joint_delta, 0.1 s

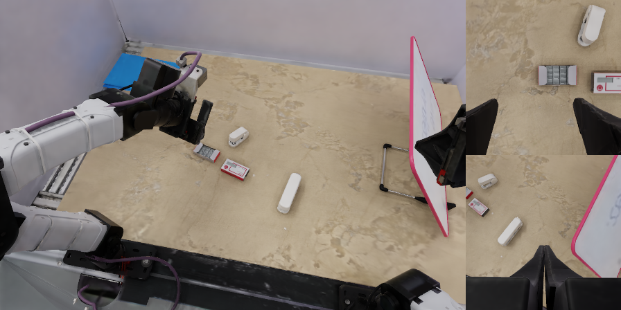R joints 34 41 78 -62 13 6, 175 -228 359, 85 31 -43, 35 -94 0, 0. L joints -21 70 47 -23 -3 -3, 308 195 130, 66 -20 -72, -29 -96 0, 81. Camera -123 1 711, 54 10 -84, 18 -98 0

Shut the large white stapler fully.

done
